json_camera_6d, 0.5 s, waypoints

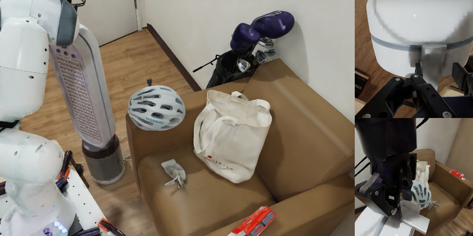R -447 -368 1257, -8 79 61, 89 34 -31, 46. Camera 1050, 0 -68 -73
{"arm": {"position": [-0.447, -0.368, 1.257], "rotation": [0.454, -0.512, 0.730, 0.887, 0.337, -0.315], "gripper": 0.046}}

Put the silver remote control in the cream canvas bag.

{"arm": {"position": [-0.454, -0.355, 1.265], "rotation": [0.442, -0.518, 0.732, 0.892, 0.344, -0.295], "gripper": 0.046}}
